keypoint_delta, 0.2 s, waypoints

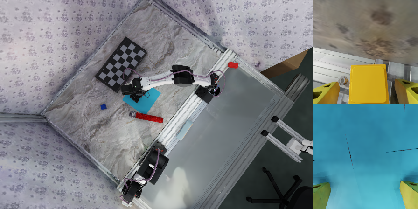R -112 1072 183, -4 100 -2, 65 4 76, 81. L -170 1068 -467, -29 68 -67, -92 0 40, 63. Camera 1087, 0 99 10, 100 0 0

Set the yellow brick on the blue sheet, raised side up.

R510508523512504511514495497 L500500500504500498496500502
